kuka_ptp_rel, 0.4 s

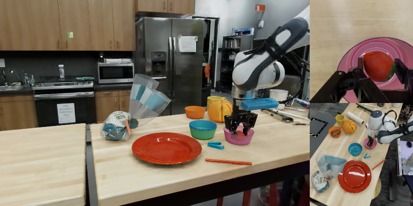R joints -4 -18 -11 -153 -5 136 9, 388 -106 25, 0 0 -100, 34 94 0, 53. Camera -63 645 373, 79 -57 -24, -59 -81 -1

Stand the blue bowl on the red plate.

PTP_REL {A1 0.04, A2 -1.70, A3 0.08, A4 0.85, A5 -0.11, A6 -2.64, A7 0.00}
GRIP(61.8)
